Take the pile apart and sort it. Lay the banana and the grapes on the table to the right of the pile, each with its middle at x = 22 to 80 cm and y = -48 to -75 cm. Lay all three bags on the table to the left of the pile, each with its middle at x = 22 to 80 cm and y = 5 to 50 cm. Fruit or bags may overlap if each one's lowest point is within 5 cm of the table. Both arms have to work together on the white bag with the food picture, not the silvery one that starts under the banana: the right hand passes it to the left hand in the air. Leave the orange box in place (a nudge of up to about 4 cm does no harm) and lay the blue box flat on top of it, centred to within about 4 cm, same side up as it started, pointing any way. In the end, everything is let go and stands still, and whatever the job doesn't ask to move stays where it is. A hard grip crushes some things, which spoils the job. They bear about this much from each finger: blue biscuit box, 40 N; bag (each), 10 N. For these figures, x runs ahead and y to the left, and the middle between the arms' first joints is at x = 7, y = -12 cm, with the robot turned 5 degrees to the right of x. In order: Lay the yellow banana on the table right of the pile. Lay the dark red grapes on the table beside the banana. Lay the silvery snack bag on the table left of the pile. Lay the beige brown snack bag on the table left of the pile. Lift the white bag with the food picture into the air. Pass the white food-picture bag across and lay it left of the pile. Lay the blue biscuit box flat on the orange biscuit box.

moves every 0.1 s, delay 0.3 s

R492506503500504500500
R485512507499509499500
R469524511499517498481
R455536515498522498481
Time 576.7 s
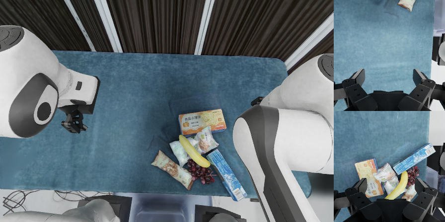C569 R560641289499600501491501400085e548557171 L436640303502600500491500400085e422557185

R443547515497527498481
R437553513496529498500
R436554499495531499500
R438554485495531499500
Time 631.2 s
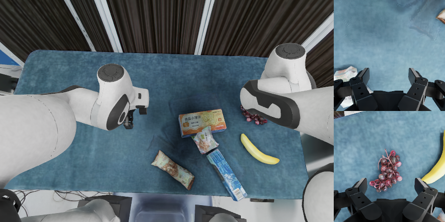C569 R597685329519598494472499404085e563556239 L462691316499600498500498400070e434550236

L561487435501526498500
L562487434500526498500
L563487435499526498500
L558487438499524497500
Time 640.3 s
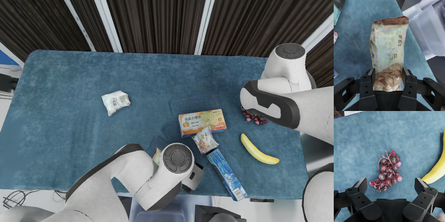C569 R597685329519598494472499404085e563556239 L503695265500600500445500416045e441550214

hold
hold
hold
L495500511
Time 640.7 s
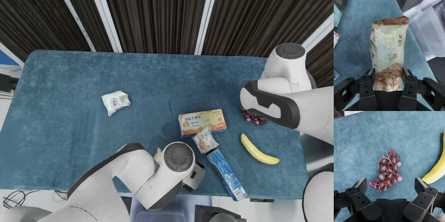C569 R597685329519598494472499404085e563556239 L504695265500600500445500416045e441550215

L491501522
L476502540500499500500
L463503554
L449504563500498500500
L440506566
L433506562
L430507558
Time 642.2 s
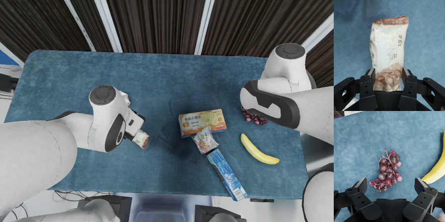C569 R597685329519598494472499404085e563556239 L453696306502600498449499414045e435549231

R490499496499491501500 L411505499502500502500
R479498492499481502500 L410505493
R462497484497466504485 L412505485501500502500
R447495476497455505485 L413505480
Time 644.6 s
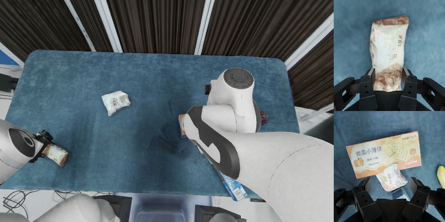C569 R540681309501600498600499495070e546549215 L364712289501600499453500412045e406555247

L502501499
R499502502 L502501499
R498502502 L502501499
R498502502 L502501499
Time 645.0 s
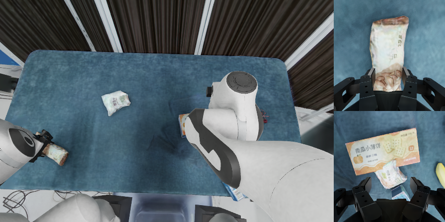C569 R541680307501600499600499495070e545549211 L364712290501600500453500412045e406555247

R498502502
R498502502
R498502502
R499502502
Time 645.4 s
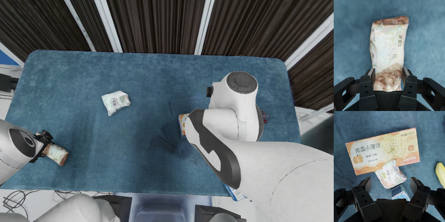C569 R541680307501600499600499495070e545549211 L364712290501600500453500412045e406555247

R499502502
R499502503
R499502503
R499501503
R500500503
R500500503
hold
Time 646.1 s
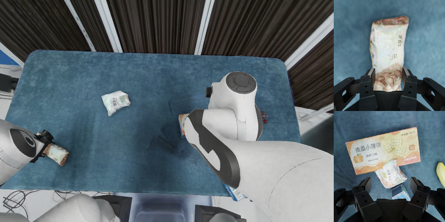C569 R541681306501600498600499495070e545549212 L365712290501600500453500412045e406555247

hold
hold
hold
hold
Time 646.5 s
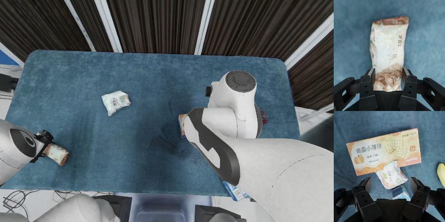C569 R540681307500600498600500495070e545549213 L365712290501600500453500412045e406555247

R502510493500492500515 L499500500500500500529
R502520487500484500515 L499500500500500500529
R502535478500472500515 L499500500500500500528
R502546471500465500500 L499500500500500500516
R502549470501464500500 L500500500500500500505
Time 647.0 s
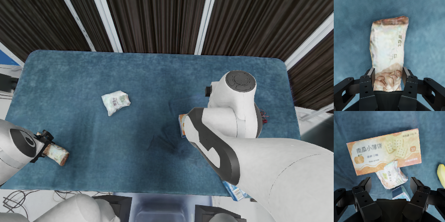C569 R540681307500600498600500498076e545549213 L365712290501600500453500412052e406555247

R502547471501466499500
R502540480501476499500 L500489500
R502534487501486498500 L499478500
R501530493501492498500 L500461500
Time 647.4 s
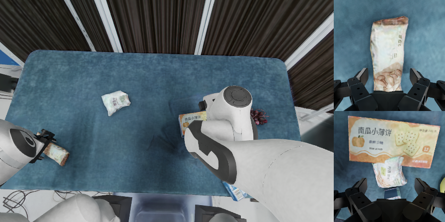C569 R540693301500600498595501530085e547549219 L365712290501600500453500412074e406555247

R501528497501495499500 L501446500
R502527497 L502434499
R502526498 L502427498
R502522499 L502434496
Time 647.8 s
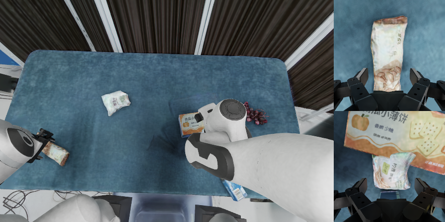C569 R540703297500600498590501544085e549551228 L364709290501600500453501412074e409554243

R501520500 L502445494
R499513501 L501464492498499502500
R498507502 L500480490497499502500
R497503503 L500492489496499502500
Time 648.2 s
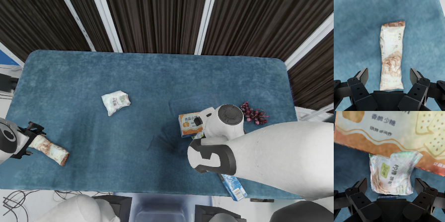C569 R541710296500600498589501545085e551553236 L364691292503600502452503412074e418549229

R497500503 L500497489496499502500
R497499502 L500497489496499501500
R498500501 L499497489496499501500
R498500501 L499497491497499501500
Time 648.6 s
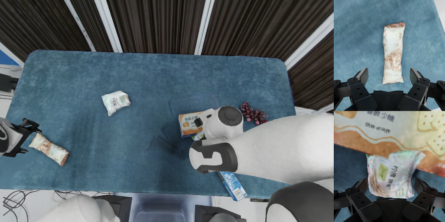C569 R541712296500600497589501545085e552555239 L365685292502600503452504412074e423549223

L498496493
L498495496
L499496497
L500497498
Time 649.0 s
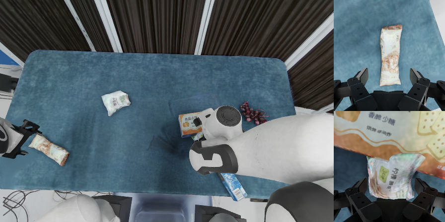C569 R541712296501600498589500545085e552555239 L365686291502600500453501412074e423549222

hold
hold
L501502500
hold
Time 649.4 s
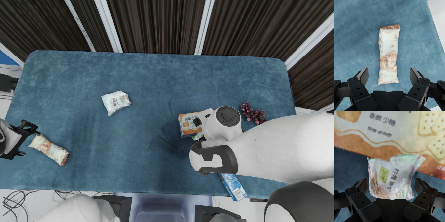C569 R541712297501600499589500545085e552555239 L364684290501600500454500411074e424549221

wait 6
R494500497
R488500495
R482500491
R478500488
R477499487
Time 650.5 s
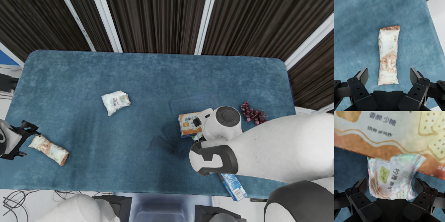C569 R541712296501600499589500545085e551555240 L365684289501600500454500411074e424549221

R478499486
R485498490
R491497493
R496496497
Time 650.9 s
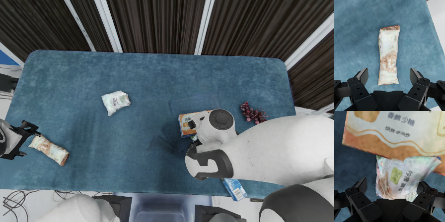C569 R535713294501600498589500545085e550555239 L365684289501600500453500412074e424549221

R499496498
R499496499
R499496499
R499496499
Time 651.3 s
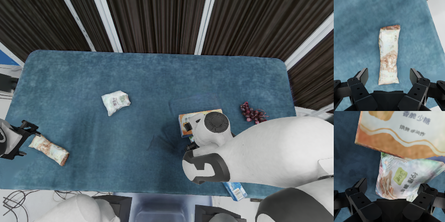C569 R532713292501600498589500545085e549555239 L365684290501600500453500412074e424549221

R499496499
R500496499
R501496499
R502497499
R502498499
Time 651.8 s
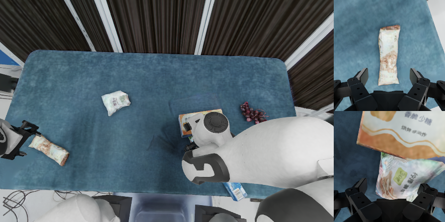C569 R532713292501600498589500545085e549555239 L365685290501600500453500412074e424549221

hold
hold
hold
hold
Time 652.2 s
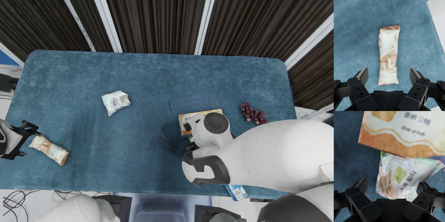C569 R532712292501600499589500545085e549554238 L365685289501600500453500412074e424549221

hold
R493501500500498500485
R486501500500496500485
R480501495500493500485
R476500491500492500500
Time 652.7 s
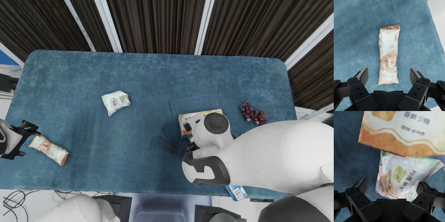C569 R532712292501600499589500545085e548554238 L364685290501600500453500412074e424549221

R475500488499492500500
R477500485500492500500
R479500484500493499500
R481500483500493499500
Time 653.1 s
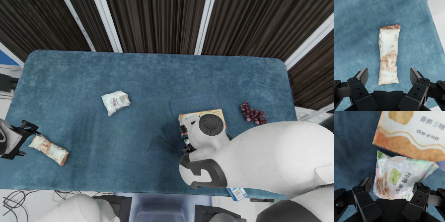C569 R527712290501600499586500550070e547554237 L364685290501600500453500412074e424549221

R481499483500494500500
R481498482501494500500
R481498483501495500500
R481498483501495500500
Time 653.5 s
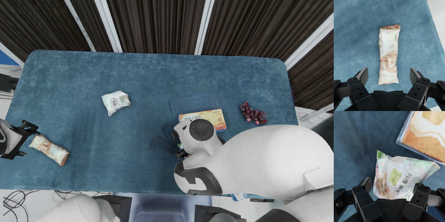C569 R521713286501600498583500556070e545554237 L364685290501600500453500412074e424549221

R486498488502496500515
R491498494502498501515
R496498498502499501515
R498498501
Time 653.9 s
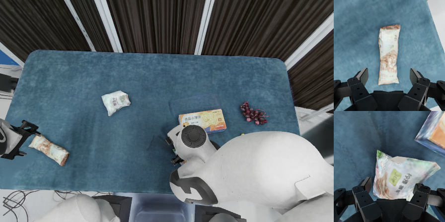C569 R516713280502600497580500560070e543554235 L364685290501600500453500412074e424549221

R498498501
R498498502
R499499501
hold
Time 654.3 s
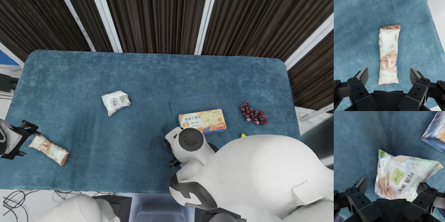C569 R514713279502600498579500561085e543553234 L364685290501600500453500412074e424549221

hold
hold
hold
R500488500
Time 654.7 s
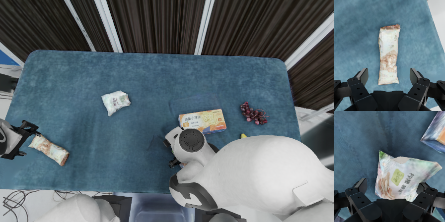C569 R514712279501600499579500561085e543553234 L364685290501600500453500412074e424549221

R500477500
R501462502
R505450505500501498500
R507449509500513498500
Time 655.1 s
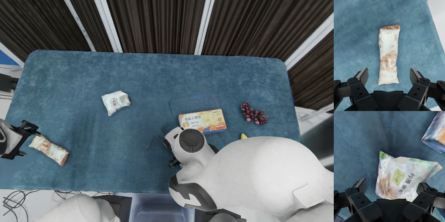C569 R513711279501600499580500560085e543553231 L364685290501600500453500412074e424549221

R505452512501525499500
R502459515500533501500
R498465517499538502500
R496469520498540502500
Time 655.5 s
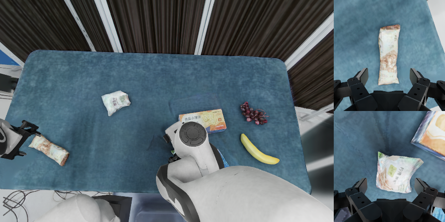C569 R515700281502600499583499555085e541550215 L364685290501600500453500412074e424549221

R496471522498541503500
R495473522497539503485
R495474520497537503485
R494482514497525503485
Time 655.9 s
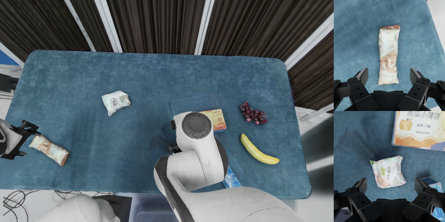C569 R517689286503600501598497522085e541549202 L365685290501600500453500412074e424549221

R493489508497515503500
R492495502497507503500
R492498499497504503500
R491499499497503503500
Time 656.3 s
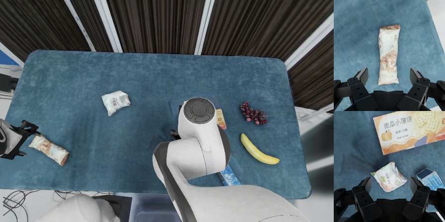C569 R518682292503600501599497490070e540550199 L364685290501600500453500412074e424549221

R492499499497503503500
R493498500498502502500
R495498502
R497499502
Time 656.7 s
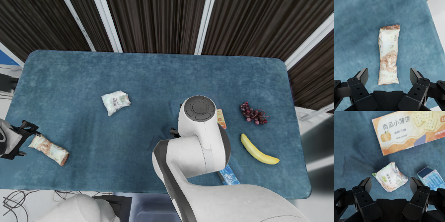C569 R517681292502600500599498486070e540550199 L364685290501600500453500412074e424549221

hold
hold
R500502500
R500502500
